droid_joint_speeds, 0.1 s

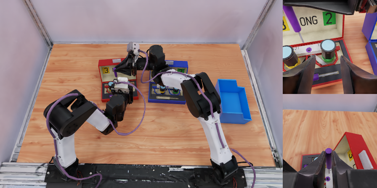R joints 31 136 96 42 -58 0, 436 130 165, 1 100 1, 100 -1 4, 11. L joints -42 109 32 69 -34 -4, 384 97 81, 99 -11 -12, -11 -99 0, 42. Camera -184 -10 942, 53 3 -85, 3 -100 -2

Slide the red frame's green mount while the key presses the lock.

[0.01, -0.01, -0.02, -0.03, 0.01, -0.04, 1.00, 0.00, 0.00, 0.00, 0.00, 0.00, 0.00, 0.55]
